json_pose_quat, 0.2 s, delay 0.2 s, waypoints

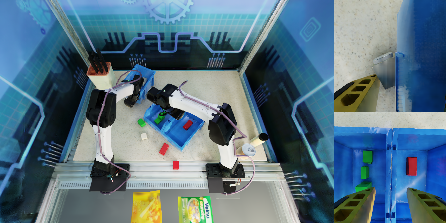R 288 -44 146, 30 -27 -92, -66 -76 1, 51. L 439 245 30, 26 32 -91, 91 -41 11, 39. Camera -113 2 847, 50 0 -87, 0 -100 0
{"right": {"position": [0.288, -0.044, 0.146], "rotation": [0.075, 0.917, -0.342, 0.191], "gripper": 0.051}, "left": {"position": [0.439, 0.245, 0.030], "rotation": [0.065, -0.814, -0.541, -0.202], "gripper": 0.039}}

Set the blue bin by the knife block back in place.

{"right": {"position": [0.289, -0.042, 0.147], "rotation": [0.067, 0.920, -0.345, 0.173], "gripper": 0.052}, "left": {"position": [0.432, 0.241, 0.021], "rotation": [0.058, -0.812, -0.550, -0.189], "gripper": 0.025}}
